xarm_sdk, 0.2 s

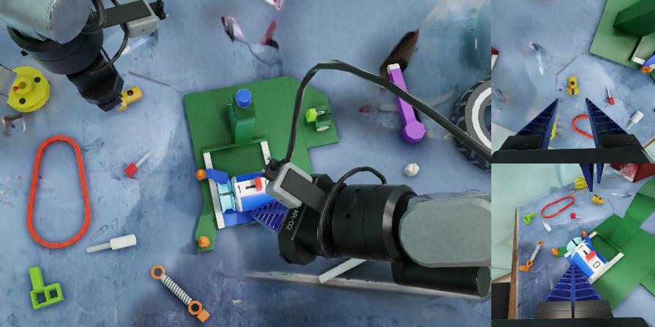R 302 -40 64, 20 73 -65, 90 -40 -17, 3. L 490 174 65, 6 -16 -99, -86 -51 3, 55. Camera 155 -2 858, 27 -3 -96, -1 -100 3
right.set_servo_cartesian([302.4, -39.7, 64.2, -165.4, -47.4, 55.1])
right.set_gripper_position(24)
left.set_servo_cartesian([489.8, 173.7, 64.9, 178.1, -9.4, -59.1])
left.set_gripper_position(456)

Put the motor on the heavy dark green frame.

right.set_servo_cartesian([323.8, -36.2, 63.4, -165.6, -47.5, 55.0])
right.set_gripper_position(18)
left.set_gripper_position(451)
